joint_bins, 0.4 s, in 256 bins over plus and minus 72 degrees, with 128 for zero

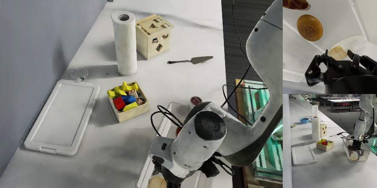R joints 24 17 17 -133 -23 163 26, 432 392 11, 21 14 -97, -58 81 -1, 80. Camera 458 595 725, 12 -61 -78, -98 -20 1

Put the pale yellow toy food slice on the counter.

129 128 127 129 127 128 129 137
